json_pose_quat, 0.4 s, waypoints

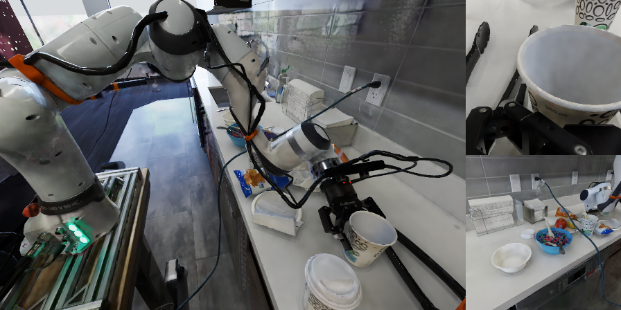R 659 -255 58, -1 -91 -41, -100 1 0, 88. Camera 315 -445 496, 17 81 -55, 97 -23 -3
{"arm": {"position": [0.659, -0.255, 0.058], "rotation": [0.388, 0.591, -0.595, 0.383], "gripper": 0.088}}

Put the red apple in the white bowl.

{"arm": {"position": [0.661, -0.200, 0.067], "rotation": [0.281, 0.648, -0.651, 0.278]}}
